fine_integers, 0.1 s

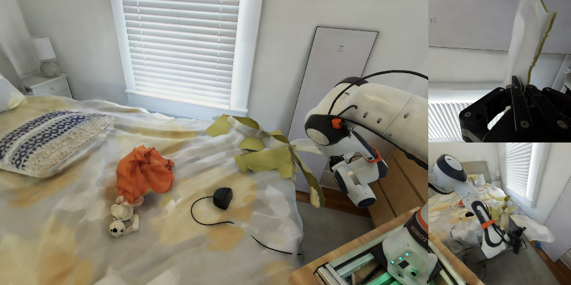R 533 -311 36, 90 -44 -4, -3 1 -100, 6. Camera -68 646 712, 75 -35 -56, -40 -91 4
53325,-31083,3644,-9803,15668,-15143,612

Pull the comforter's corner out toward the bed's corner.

53207,-30115,5500,-9515,14401,-15831,0
